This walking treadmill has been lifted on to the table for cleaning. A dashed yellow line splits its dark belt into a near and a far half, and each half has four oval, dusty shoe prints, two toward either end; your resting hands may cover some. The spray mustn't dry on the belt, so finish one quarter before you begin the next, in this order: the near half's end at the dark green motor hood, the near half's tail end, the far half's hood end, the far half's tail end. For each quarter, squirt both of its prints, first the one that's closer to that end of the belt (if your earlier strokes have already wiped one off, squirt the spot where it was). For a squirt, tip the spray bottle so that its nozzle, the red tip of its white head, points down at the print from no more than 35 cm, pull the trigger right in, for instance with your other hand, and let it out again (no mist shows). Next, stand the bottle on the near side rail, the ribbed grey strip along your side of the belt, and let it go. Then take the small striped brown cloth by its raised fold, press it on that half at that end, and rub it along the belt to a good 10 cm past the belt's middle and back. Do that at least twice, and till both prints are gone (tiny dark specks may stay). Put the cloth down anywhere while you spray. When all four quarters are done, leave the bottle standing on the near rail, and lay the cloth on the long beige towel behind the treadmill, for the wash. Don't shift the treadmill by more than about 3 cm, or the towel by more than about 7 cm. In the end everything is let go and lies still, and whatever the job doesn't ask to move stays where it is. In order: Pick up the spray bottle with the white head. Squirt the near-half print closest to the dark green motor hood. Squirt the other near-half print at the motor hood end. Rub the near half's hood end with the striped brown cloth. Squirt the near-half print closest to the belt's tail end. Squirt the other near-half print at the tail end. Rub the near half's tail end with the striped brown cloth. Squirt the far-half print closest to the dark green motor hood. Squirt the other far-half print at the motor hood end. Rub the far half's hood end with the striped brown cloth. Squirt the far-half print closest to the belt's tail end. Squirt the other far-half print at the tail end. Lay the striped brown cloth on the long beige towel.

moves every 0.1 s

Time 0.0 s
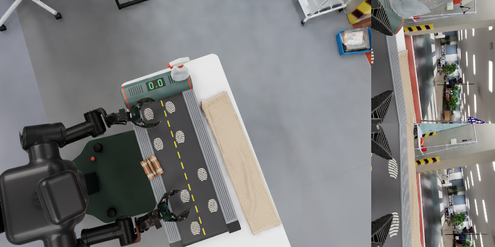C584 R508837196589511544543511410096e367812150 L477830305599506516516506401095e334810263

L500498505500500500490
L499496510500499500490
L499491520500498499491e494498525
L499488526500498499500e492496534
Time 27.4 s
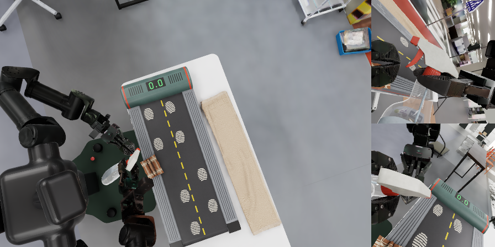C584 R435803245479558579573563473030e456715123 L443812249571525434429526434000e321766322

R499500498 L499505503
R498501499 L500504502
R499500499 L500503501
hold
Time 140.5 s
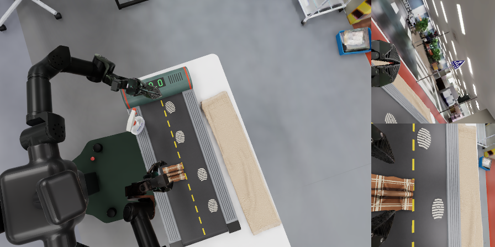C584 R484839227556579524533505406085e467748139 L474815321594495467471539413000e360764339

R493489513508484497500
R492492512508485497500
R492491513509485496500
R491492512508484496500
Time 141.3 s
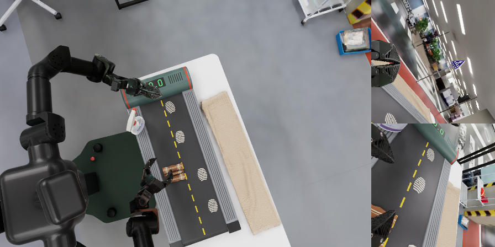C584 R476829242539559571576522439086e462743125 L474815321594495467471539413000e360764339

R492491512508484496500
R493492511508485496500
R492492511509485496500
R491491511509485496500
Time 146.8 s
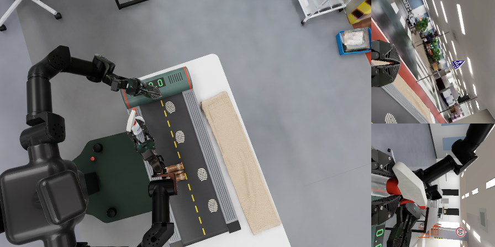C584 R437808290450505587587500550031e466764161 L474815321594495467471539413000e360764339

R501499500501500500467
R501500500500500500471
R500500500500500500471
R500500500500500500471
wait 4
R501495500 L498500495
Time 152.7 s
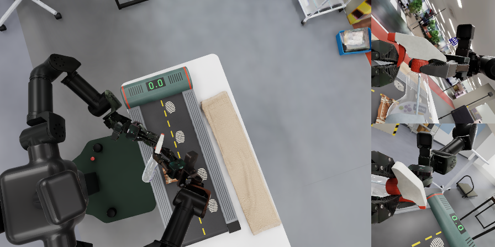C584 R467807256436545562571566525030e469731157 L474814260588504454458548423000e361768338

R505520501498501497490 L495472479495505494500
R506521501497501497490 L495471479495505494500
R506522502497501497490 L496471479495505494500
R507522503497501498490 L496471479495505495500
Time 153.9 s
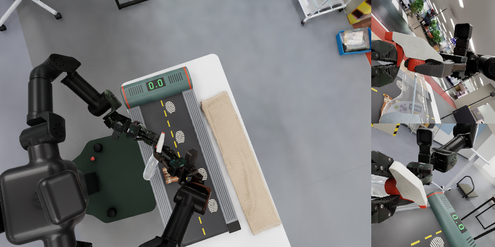C584 R467809258435545562570566526030e469735159 L474815261589505454458548423000e361767338

R506515499497502497490 L495467476494506493500
R506515498497502497490 L495467476494506493500
R506515498498502497490 L495467476494506493500
R506515498498501497490 L495467476494506494500
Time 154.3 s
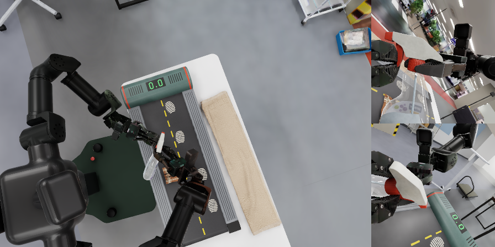C584 R467809258435544562570567526030e469735159 L474815261589505454458548423000e361767338

R506515498497501497490 L495467476494506494500
R506515499497502497490 L496467476494506493500
R506515498497502497490 L496467475494506493500
R506515498498502496490 L496466475494506493500
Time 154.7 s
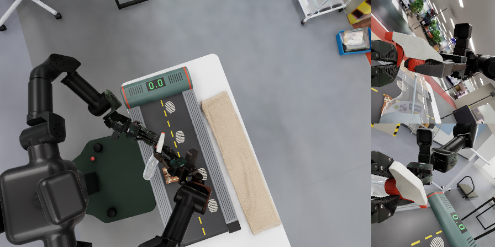C584 R467810258435544561570567526030e469735159 L474815261589505454458548423000e361767338

R506515498498502496490 L495466475494506493500
R506515498497502497490 L495466476494506493500
R507514498497502497490 L496466476493506494500
R507515498497502497490 L496466476493506494500
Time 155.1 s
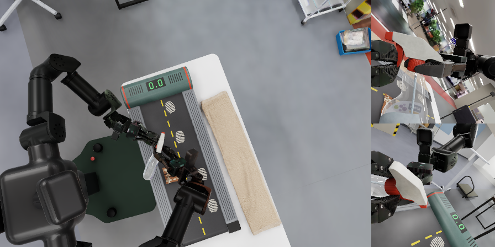C584 R467810258435544562570567526030e469734158 L474815261589506454457548423000e361768338

R503502492498501497490 L497477484494505493500
R499490485498501497490 L498488492494505493500
R497483479497502497490 L499491492495504495500
R496479478498501498490 L500494493498502498500
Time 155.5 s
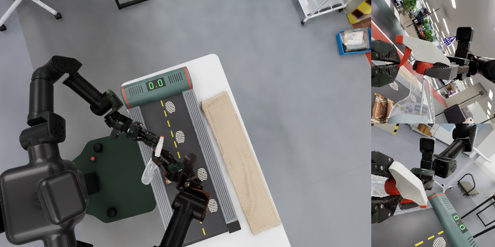C584 R466805253437547562572566524030e468730153 L474813259587498450457547423000e362770337

R496477475 L502493487
R496476473 L505499488
R498482478 L504499488
R503491477500501500490 L507500482500501501500
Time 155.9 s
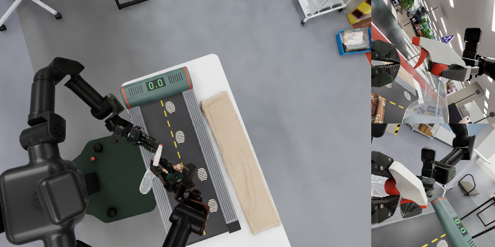C584 R465796243437548562572565523030e465723142 L475810252586497449456546423000e363774336

R506499472500502501490 L509500474
R509503468 L510499468500501501500
R508503469 L509500467
R510502470501502501490 L510499467501501501500
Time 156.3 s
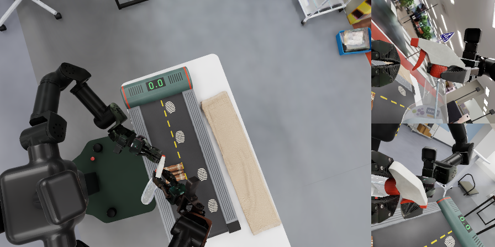C584 R468796230438547563572566522030e463723133 L478810239585498447454546424000e367782332

R510502470 L510500467501502501500
R509502470 L509499468e510524483
R508501474500501500490 L508501472500501501500e508522484
R506501482 L506501481
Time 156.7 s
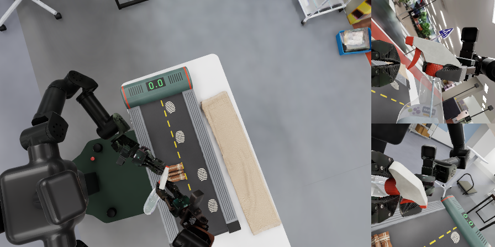C584 R471797219438546564571567521030e460724126 L481809227584499445452545425000e371790326

R505501485501501501490 L505502486
R504501487 L505502487501500501500
R505503488 L504502487
R503502490 L504501490
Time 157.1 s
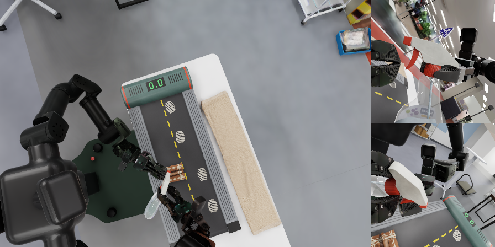C584 R473797214438545565571567521030e459725123 L483808221584499445452545425000e374793323

R503501492 L503502492
R502501496 L502503497
R502500496500501500490 L501503497501501501500
R502500495 L502503495
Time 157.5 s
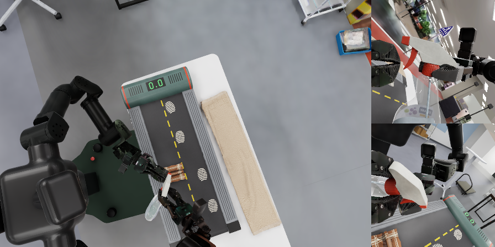C584 R474797212439545565571567520030e458725122 L484808218583499445451545426000e376795321

R502501494 L502502494
R502501494 L502502494
R502501495 L501503497
R501500498 L501503500
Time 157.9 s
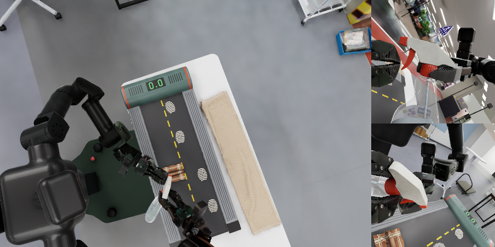C584 R474798210439545565571568520030e458725121 L484807216583499444451545426000e377796320

L501504501
L501504501
L501504501
L501504501
L501503501
L500502501
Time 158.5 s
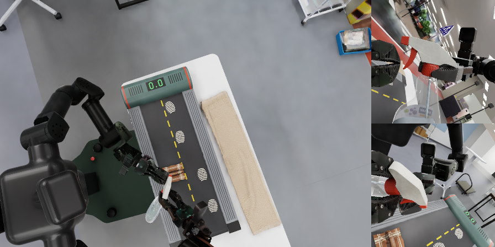C584 R474798210439545565571568520030e458725121 L484808216583500444451545426000e377796320

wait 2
R501507504499503498490
R502513508498506496490
R500514508499503498490
R500513506
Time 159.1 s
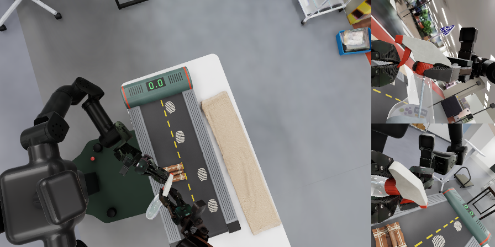C584 R475802212444548568574565516030e458726121 L484810217584501445451546426000e377796320

R502516506 L500497498
R503518505 L499493496
R503519505 L498490494
R502520505 L497486492497502498500
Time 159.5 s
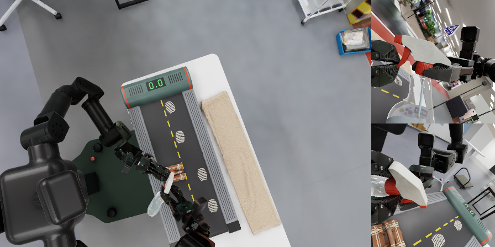C584 R476806214443547568574565517030e460729124 L485814219585505447451547426000e377796320

R503521506 L496482490496502497500
R504522506 L495478488496503496500
R504522506 L494474485495504496500
R504521506497501499490 L494470482495504495500
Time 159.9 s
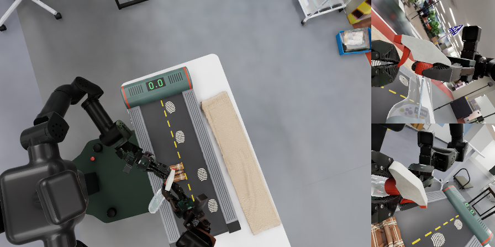C584 R477810217443546568573566518030e462731127 L486818222585508449451547426000e376795321

R505520505497501498490 L494467480494505495500
R504518503497501498490 L493465479494505494500
R504517503497501499490 L493464479493505494500
R504518504497501499490 L494463480493505494500
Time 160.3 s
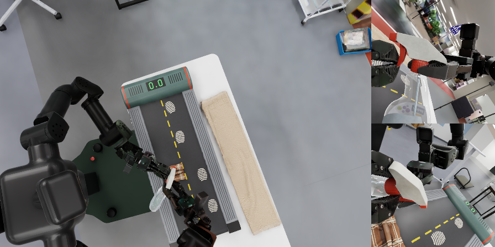C584 R478812218442546567573566517030e463732129 L486818222585509449451547427000e376795321

R505519504 L494463480493505494500
R505519504 L494463480494505494500
R504517502 L494463480494505493500
R503515501 L494462479493505493500
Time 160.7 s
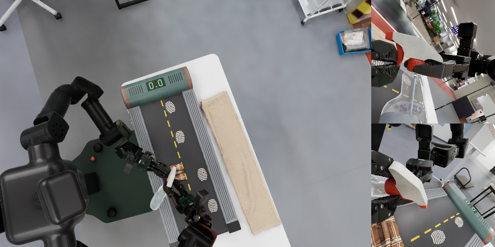C584 R479814220442546567573566517030e464734131 L486819222585510449451547427000e376795321

R503514500498501498490 L493461478493505493500
R503513499498501498490 L493461478493505493500
R502513499497501498490 L493461477493505493500
R502513499497501499490 L493461477493505493500
R502513499497501499490 L493461477493505494500
R502513499497501498490 L493461477493505494500
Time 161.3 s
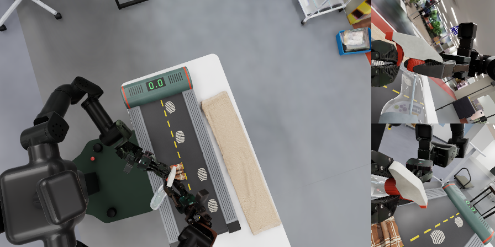C584 R479814220442546567573566518030e464734131 L486819223586510449451548427000e376795321

R502513498498502498490 L493460477492505493500
R503512498498502498490 L493460477492505493500
R503512499497501499490 L493460477492505493500
R503513499497501499490 L493461477493505493500
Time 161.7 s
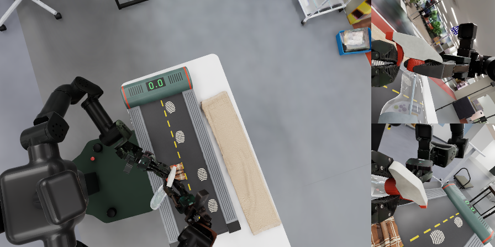C584 R479814220442546567573566518030e464734131 L486819223586510449451547427000e376795321

R503513499497501498490 L493461477493506493500
R503513498497501498490 L493461477493506494500
R503513498497501498490 L493461477493506494500
R503513499497502498490 L493460477493505493500
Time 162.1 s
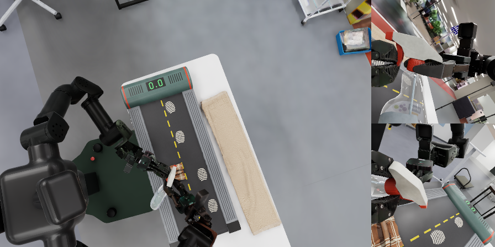C584 R479814220442546567573566518030e464734131 L486819223586510449451547427000e376795321

R503513499497502499490 L493460477493505493500
R502512499497501499490 L493460477493505493500
R502513498497501498490 L493460477493505493500
R502513498498501498490 L493461477493505493500
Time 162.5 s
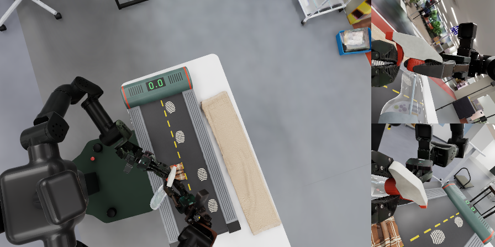C584 R479814220442546567573566518030e464734131 L486819223586510449451548427000e376795321

R502513498498501498490 L493461477492505493500
R502513498497501499490 L493461477492505494500
R502513498497501499490 L493461477493506494500
R503513498497501499490 L493461477493506493500
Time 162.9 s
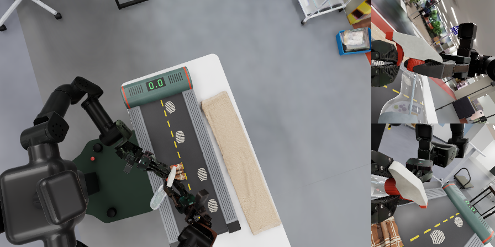C584 R479814220442546567573566518030e464734131 L486819223586510449451547427000e376795321

R503512498497501498490 L493460477493505493500
R503512499497501498490 L493460477493505493500
R502513499497502498490 L493461477493505493500
R502513499497502498490 L493461477493505494500
